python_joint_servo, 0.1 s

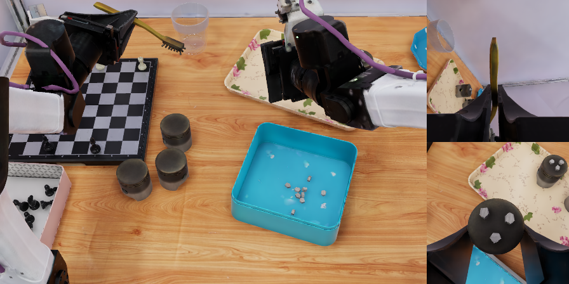R joints 38 94 58 9 16 7, 396 -50 148, 85 31 -43, 35 -94 1, 56. L joints 0 91 41 51 12 -81, 458 228 227, 97 -23 1, -4 -15 99, 7. Camera -245 9 765, 62 8 -78, 6 -100 -5
right.servo_j([0.668, 1.638, 1.019, 0.149, 0.284, 0.129])
right.gripper.move(0.056)
left.servo_j([-0.009, 1.581, 0.708, 0.887, 0.218, -1.414])
left.gripper.move(0.007)

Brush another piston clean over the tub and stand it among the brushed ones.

right.servo_j([0.727, 1.445, 0.831, 0.189, 0.142, 0.053])
right.gripper.move(0.040)
left.servo_j([-0.116, 1.592, 0.699, 0.909, 0.223, -1.413])
left.gripper.move(0.000)
